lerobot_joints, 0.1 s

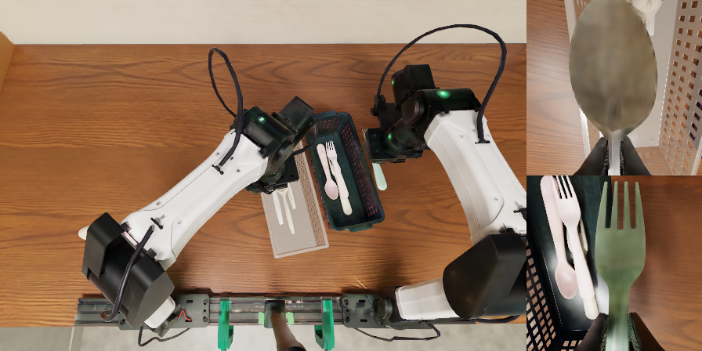R joints 4 97 82 -69 -4 -1, 331 -225 143, 9 6 -99, 7 -100 -6, 14. L joints -43 103 94 -73 2 -51, 267 10 149, 4 -8 -100, 18 -98 9, 9. Camera 64 32 786, 33 0 -95, 0 -100 0
{"right_j1.pos": 3.8, "right_j2.pos": 96.7, "right_j3.pos": 82.1, "right_j4.pos": -68.6, "right_j5.pos": -3.6, "right_j6.pos": -0.9, "right_grip.pos": 15, "left_j1.pos": -42.8, "left_j2.pos": 102.8, "left_j3.pos": 93.7, "left_j4.pos": -73.3, "left_j5.pos": 2.1, "left_j6.pos": -51.5, "left_grip.pos": 9}

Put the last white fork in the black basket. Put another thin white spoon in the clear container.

{"right_j1.pos": 5.8, "right_j2.pos": 96.2, "right_j3.pos": 81.5, "right_j4.pos": -69.1, "right_j5.pos": -5.9, "right_j6.pos": -4.7, "right_grip.pos": 0, "left_j1.pos": -45.7, "left_j2.pos": 108.3, "left_j3.pos": 95.0, "left_j4.pos": -70.6, "left_j5.pos": 3.0, "left_j6.pos": -55.5, "left_grip.pos": 0}
